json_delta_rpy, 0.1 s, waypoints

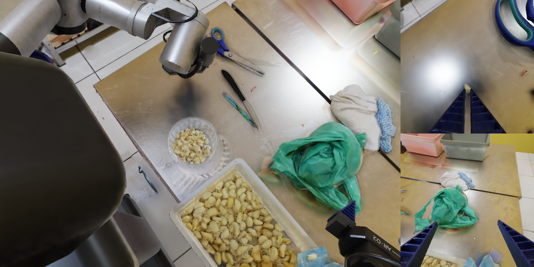R 439 -315 256, 79 23 -57, 28 -96 1, 103. L 408 256 16, 18 31 -94, 87 -49 0, 10. Camera 166 -143 785, 20 26 -94, 82 -58 1

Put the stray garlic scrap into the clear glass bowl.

{"left": {"position": {"x": -20.8, "y": -35.8, "z": 33.0}, "rotation": {"roll": -3.7, "pitch": 0.6, "yaw": -15.0}, "grip": 0.05}}
